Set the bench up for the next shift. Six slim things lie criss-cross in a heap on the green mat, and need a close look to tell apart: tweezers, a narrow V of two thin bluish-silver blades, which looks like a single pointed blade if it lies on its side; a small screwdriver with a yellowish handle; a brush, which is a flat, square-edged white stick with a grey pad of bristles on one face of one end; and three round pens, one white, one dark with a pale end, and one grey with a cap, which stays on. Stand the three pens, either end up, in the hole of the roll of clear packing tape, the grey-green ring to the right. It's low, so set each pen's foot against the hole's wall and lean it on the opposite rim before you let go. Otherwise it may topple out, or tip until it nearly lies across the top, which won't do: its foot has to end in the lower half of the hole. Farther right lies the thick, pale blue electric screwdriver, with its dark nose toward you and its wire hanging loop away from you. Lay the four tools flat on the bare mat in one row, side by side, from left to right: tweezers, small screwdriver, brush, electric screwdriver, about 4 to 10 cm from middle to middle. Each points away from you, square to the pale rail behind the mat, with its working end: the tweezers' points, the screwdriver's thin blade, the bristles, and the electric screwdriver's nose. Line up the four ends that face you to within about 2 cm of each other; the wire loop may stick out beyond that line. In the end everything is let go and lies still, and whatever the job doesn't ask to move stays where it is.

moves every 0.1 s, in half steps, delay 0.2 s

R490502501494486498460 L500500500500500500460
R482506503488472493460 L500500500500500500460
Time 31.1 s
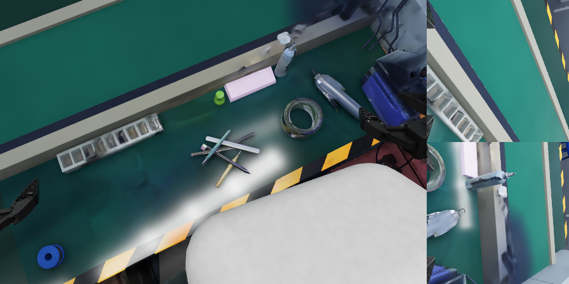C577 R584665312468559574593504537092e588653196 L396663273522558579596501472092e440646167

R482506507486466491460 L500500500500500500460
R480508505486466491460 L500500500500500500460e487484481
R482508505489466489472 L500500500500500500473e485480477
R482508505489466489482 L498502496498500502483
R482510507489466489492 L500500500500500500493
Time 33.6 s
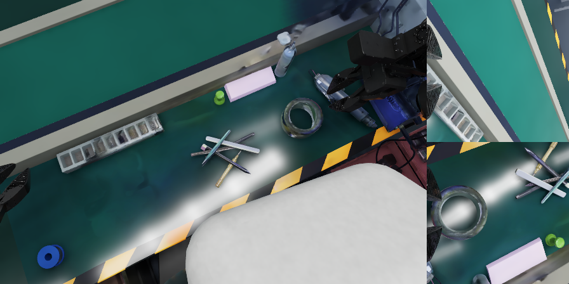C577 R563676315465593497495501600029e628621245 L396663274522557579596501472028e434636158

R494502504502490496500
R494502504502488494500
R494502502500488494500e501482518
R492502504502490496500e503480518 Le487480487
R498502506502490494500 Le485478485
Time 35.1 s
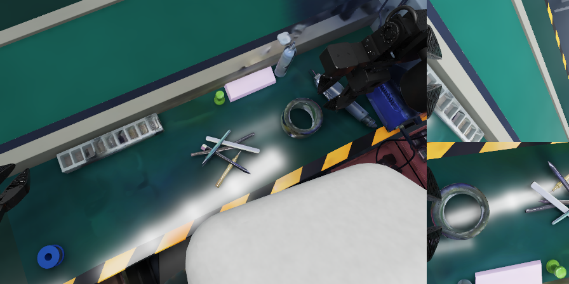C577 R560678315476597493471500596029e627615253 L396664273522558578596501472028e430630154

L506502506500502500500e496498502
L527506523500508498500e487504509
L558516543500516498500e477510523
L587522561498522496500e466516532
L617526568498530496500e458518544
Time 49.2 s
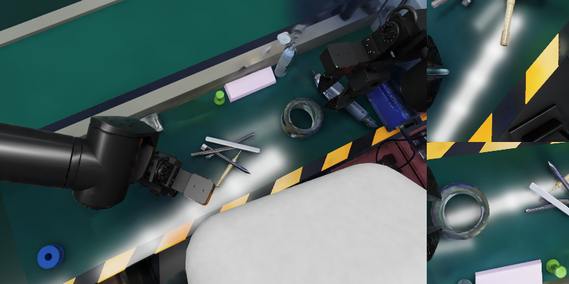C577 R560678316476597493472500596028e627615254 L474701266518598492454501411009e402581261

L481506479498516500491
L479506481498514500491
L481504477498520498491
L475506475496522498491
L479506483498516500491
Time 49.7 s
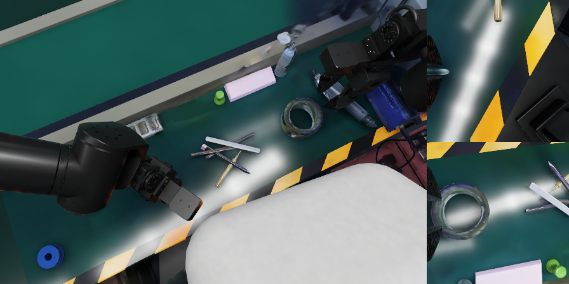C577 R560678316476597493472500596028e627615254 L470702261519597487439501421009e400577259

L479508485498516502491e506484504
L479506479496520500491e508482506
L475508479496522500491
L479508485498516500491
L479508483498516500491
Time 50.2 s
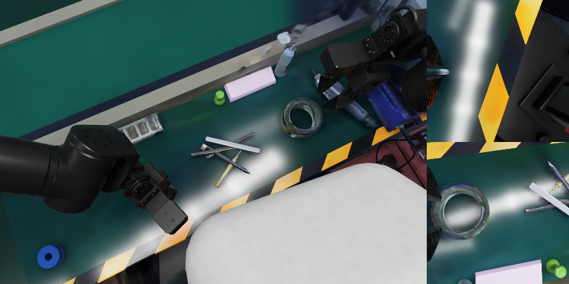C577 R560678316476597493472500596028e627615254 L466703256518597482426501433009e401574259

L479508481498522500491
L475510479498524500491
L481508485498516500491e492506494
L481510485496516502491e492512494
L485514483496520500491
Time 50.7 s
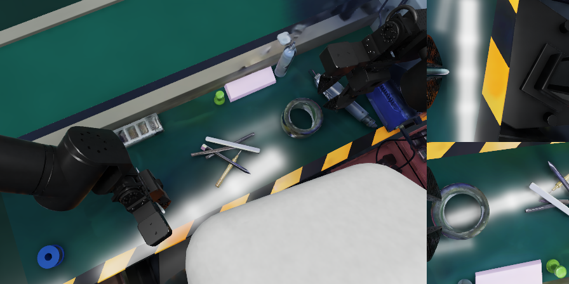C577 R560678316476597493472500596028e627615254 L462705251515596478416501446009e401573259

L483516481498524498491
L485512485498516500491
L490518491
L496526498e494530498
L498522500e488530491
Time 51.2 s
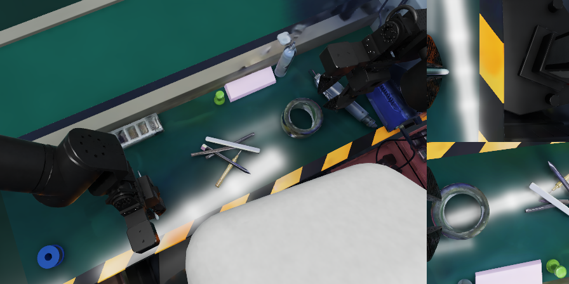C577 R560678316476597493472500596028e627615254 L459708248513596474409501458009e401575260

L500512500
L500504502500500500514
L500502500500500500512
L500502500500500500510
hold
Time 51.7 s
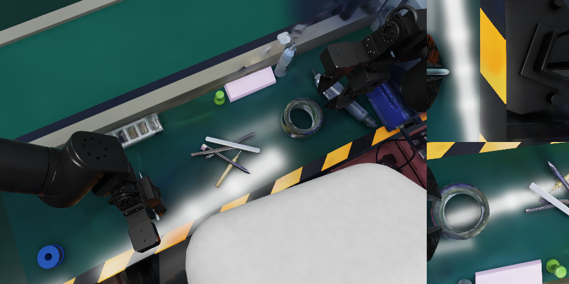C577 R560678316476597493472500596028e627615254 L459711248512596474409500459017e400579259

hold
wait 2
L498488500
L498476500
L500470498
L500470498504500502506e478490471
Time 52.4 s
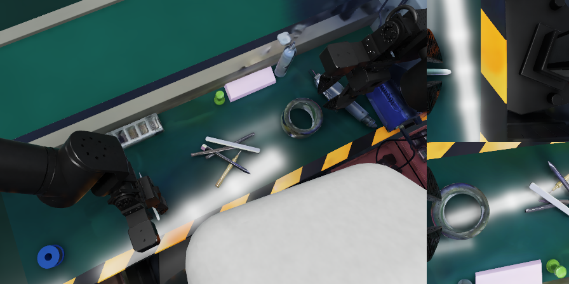C577 R560678316476597493472500596028e627615254 L459710248512596474409500459020e400578258

L500468498510500505506e474494467
L506468498512500505505
L504468496510500505500
L500468496510500505500e479492471
L500476496508500502500e479502471
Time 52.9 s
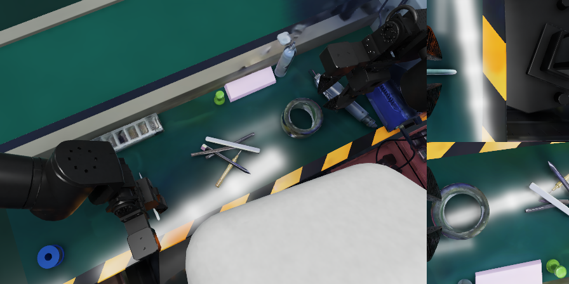C577 R560678316476597493472500596028e627615254 L459702249509598481409500459026e395575252

L504488494
L500498496
hold
hold
L500500502e502500502
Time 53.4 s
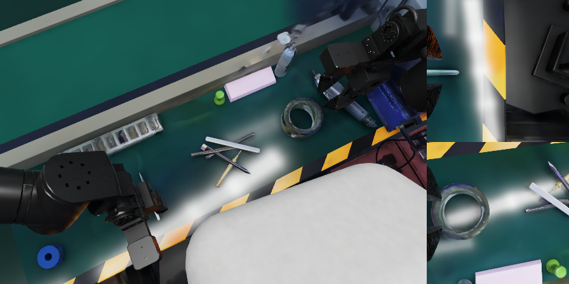C577 R560678316476597493472500596028e627615254 L459699248508599485409501459026e393574250

L499502510498496502500e506498508
L503502520498490502500e511496517
L508504534500486502500e517494523
L512506545500482500500e522494529
L517506555500480500500e528492536
L523504565500476500500e534492540
L534500574500474500500e540494542
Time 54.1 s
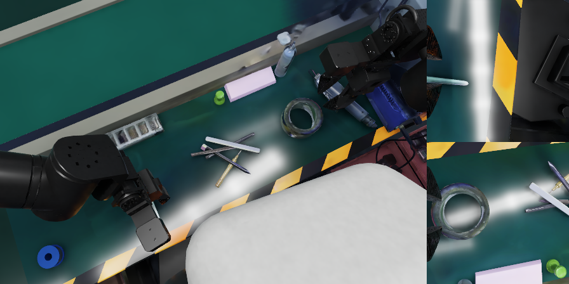C577 R560678316476597493472500596028e627615254 L461700257509598484416499446026e398573255

L544498578502472498500e544496544
L556496581502470496500e548498545
L564494577502470496500e552498545
L574490578502470494500e554500543
L582488570500470494500e556502541
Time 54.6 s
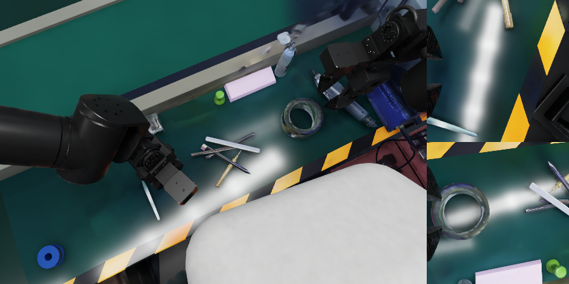C577 R560678316476597493472500596028e627615254 L473699275516598487435500424026e408572265

L587484567500470492500e556504537
L593482557501470490500e554504533
L590480547498472492500e553504529
L588480535496476492500e551506527
L583480526496480492500e545506522
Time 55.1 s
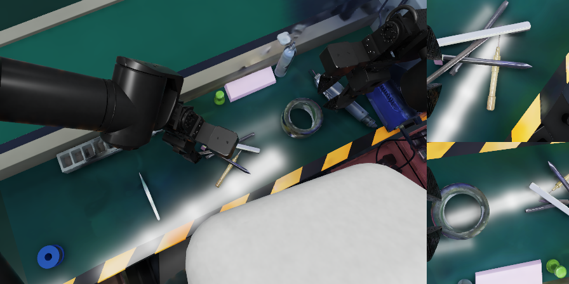C577 R560678316476597493472500596028e627615254 L493696290525596491459502409026e420572274

L571482518496482492500e539506518
L561484513496486494500e531504514
L544488508496490496500e526504509
L528492503498494498500e516502507
L512498501e506502502
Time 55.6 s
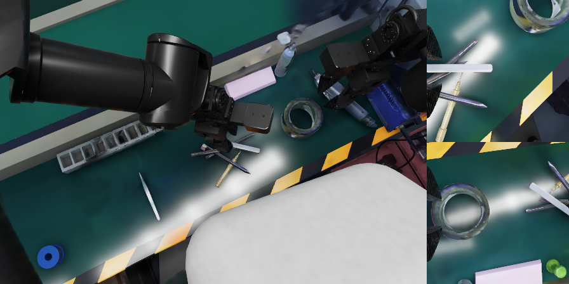C577 R560678316476597493472500596028e627615254 L509692294532594492473501404026e429573278

L506500500
hold
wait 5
L504512498
L508522496
L510528495
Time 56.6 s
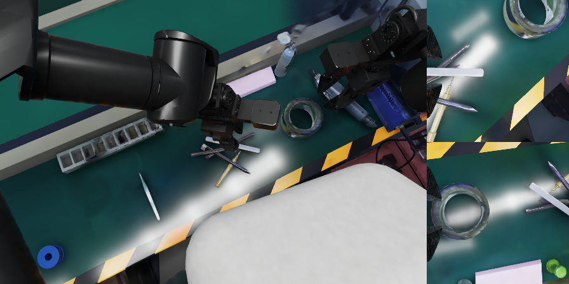C577 R560678316476597493472500596028e627615254 L511691294533594492475500403026e431574279

L510530497
L510530497
L508524496
L508524496
L508528496
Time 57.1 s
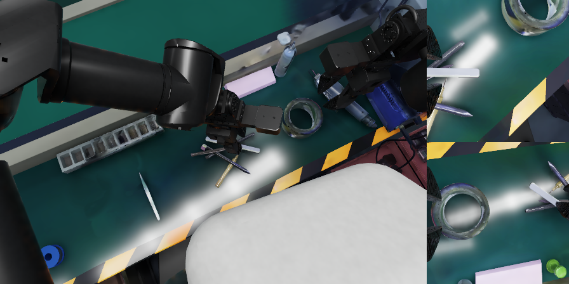C577 R560678316476597493472500596028e627615254 L514698293532594492475500403026e434580280

L508530494e504534502
L508528494e502534500
L510520497
L508518498
L508518498
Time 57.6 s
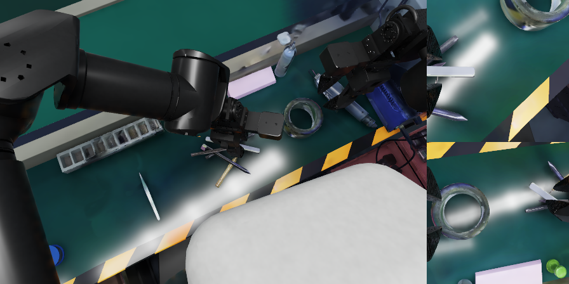C577 R560678316476597493472500596028e627615254 L516704293532594492475500403026e436585281

L506516498
L504512498
L502510498e494518498
L502506498500502498473e492516498
L502502498498500498473
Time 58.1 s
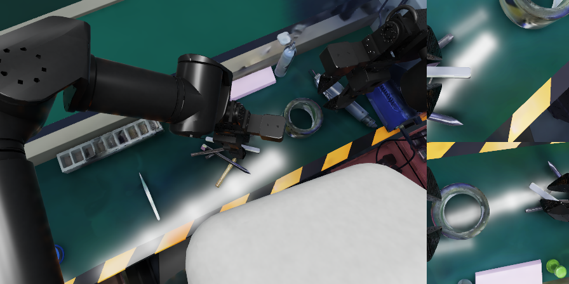C577 R560678316476597493472500596028e627615254 L517708293532594492474501403026e437588281

L500500502500500500482
L498500500500500500488
L500500500500500500488
L500500500500500500488
L498488500
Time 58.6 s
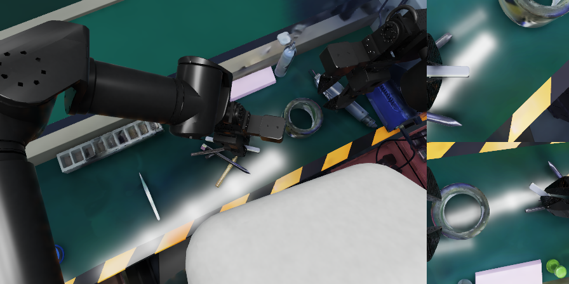C577 R560678316476597493472500596028e627615254 L518708292533594492474500403012e436589281

L498476500
L500468502
L502466502
L500468502
L500480502
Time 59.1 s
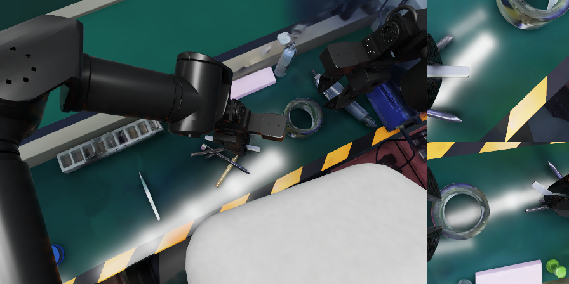C577 R560678316476597493472500596028e627615254 L517703292533594491474500403012e435587281

L500492500
Le494508498
Le494508498
hold
hold
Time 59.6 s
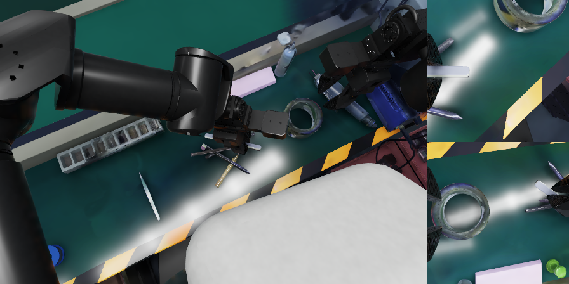C577 R560678316476597493472500596028e627615254 L517701293533594492474501403012e434585280

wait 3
L494490500500484500490
L490478499500470502490
L494480500500478500490
L494480500500478500490
L484482497500470502490
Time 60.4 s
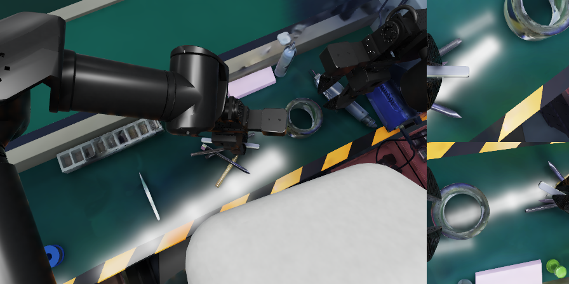C577 R560678316476597493472500596028e627615254 L516698292533594496487500401012e431586280

L490484497500478500490
L488486497500478500490
L480486497500468502490
L484488497500478500490
L484492495500478500490
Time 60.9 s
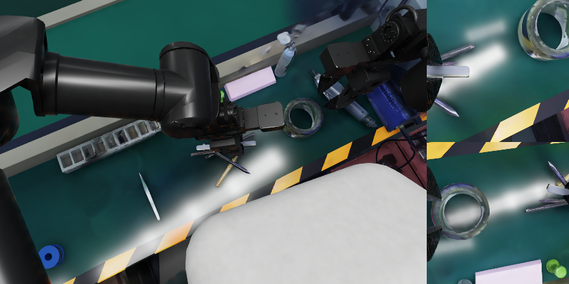C577 R560678316476597493472500596028e627615254 L512694291531595504513500401012e427587278

L476492495500468502490
L482496495500478502490
L482496497500478500490
L476496495500470500490
L480500495500476500490
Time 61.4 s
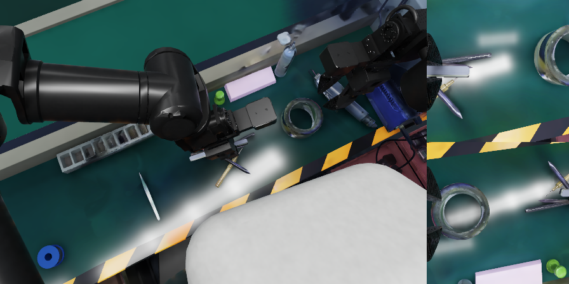C577 R560678316476597493472500596028e627615254 L507692290529595511533500406012e421589275

L482502495500476500490
L476502495498470502490
L480502493498478502490
L480504493500476500490
L474506493498468500490
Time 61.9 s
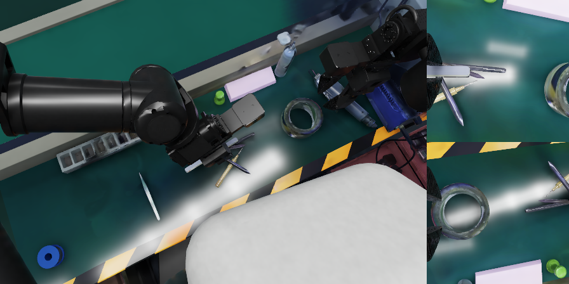C577 R560678316476597493472500596028e627615254 L502692290525595516553501415012e416591272

L476508491498478502490
L478508493498478502490
L476508493498470500490
L478508493498476500490
L481508489498476502490
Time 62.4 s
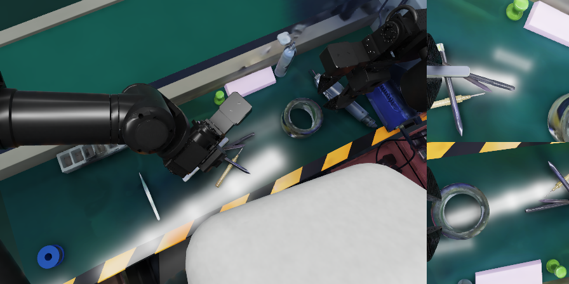C577 R560678316476597493472500596028e627615254 L496693289520596522573500432012e411594268

L476508493498470502490
L480510491498478500490
L478510491498476500490
L474512491498468502490
L480510491498476502490
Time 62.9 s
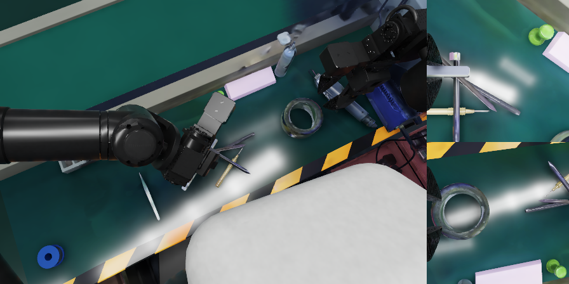C577 R560678316476597493472500596028e627615254 L491695288514596525587500450012e406598264

L483512489498478500490
L476512493498470500490
L480510491498476500490
L480510491498476500490
L476512493498470502490
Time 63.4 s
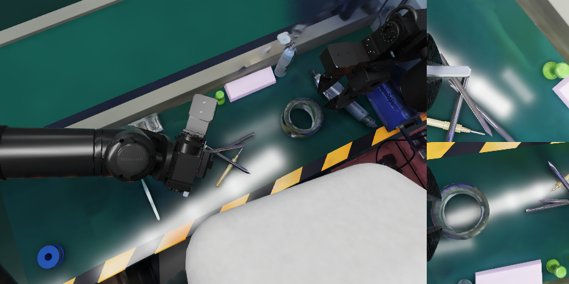C577 R560678316476597493472500596028e627615254 L486698286508596526596500472012e403602260

L482512491498478502490
L484512491498478500490
L478514493498468500490
L482512493498476500490
L484512491498478500490
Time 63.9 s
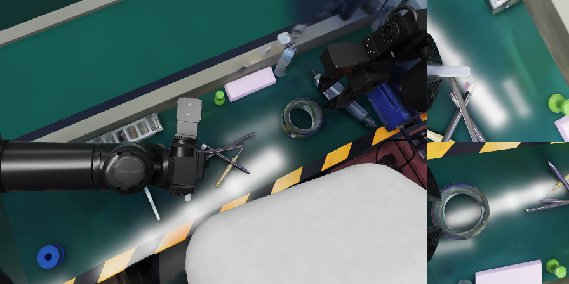C577 R560678316476597493472500596028e627615254 L481700285500597526600501496012e402606256

L478514495498470500490e498508494
L482512493498476500490e500502498
L482514491498476500490
L480516493498470500490
L486514491498478500490
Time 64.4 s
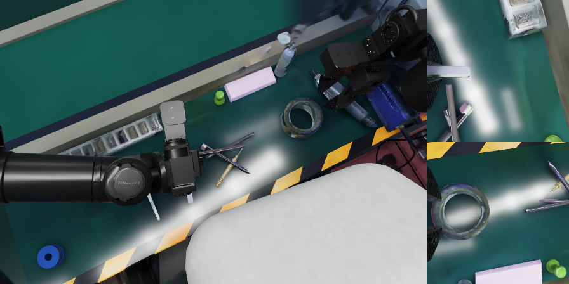C577 R560678316476597493472500596028e627615254 L477703284496597525598500519012e401609254

L488516495498476500490
L486520495498470500490e512512505
L490518493498478500490e512506509
L496520496498492500490
L498522500
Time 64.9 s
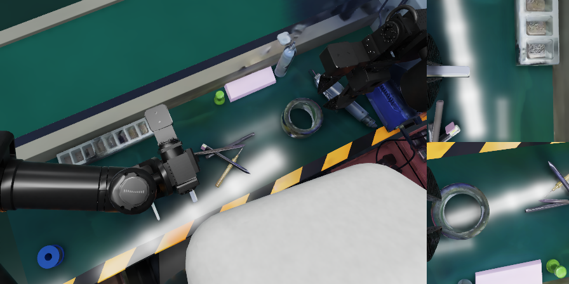C577 R560678316476597493472500596028e627615254 L473707282491597521591500541012e402612253

L498518500
L500512498
L502510500e509494513
L500508500500500500514e507492512
L498502502502502502512
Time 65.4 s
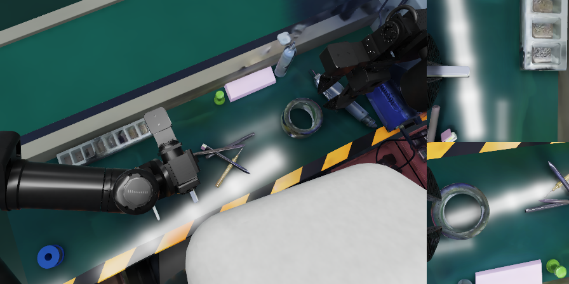C577 R560678316476597493472500596028e627615254 L473711282491597520591500542012e403613254

L498500500500500502510
hold
hold
hold
hold
